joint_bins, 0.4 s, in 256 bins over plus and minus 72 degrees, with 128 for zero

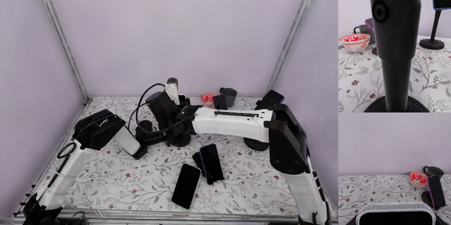R joints 61 124 105 -14 67 24, 396 -8 252, 96 -17 -20, -15 -98 12, 76. L joints -38 146 73 70 28 1, 419 -28 55, 41 -91 -4, -91 -41 0, 17. Camera -174 4 668, 76 3 -64, 2 -100 -2

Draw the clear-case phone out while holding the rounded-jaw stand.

130 123 126 124 128 130 163 128 126 129 131 126 128 0
